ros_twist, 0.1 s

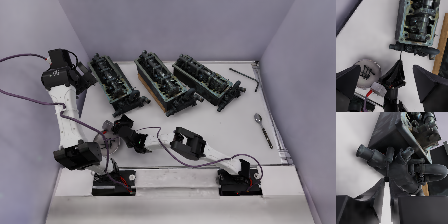R 311 287 64, 84 53 -13, 43 -48 77, 9. L 318 404 311, 55 26 -80, 63 -75 19, 86. Camera -169 40 963, 49 0 -87, -1 -100 -1

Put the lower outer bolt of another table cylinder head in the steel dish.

right_twist: {linear: {x: 0.007, y: -0.006, z: -0.016}, angular: {x: -0.27, y: 0.19, z: -0.03}}
right_gripper: {position: 0.000}
left_twist: {linear: {x: 0.000, y: 0.000, z: 0.000}, angular: {x: 0.00, y: 0.00, z: 0.00}}
left_gripper: {position: 0.086}
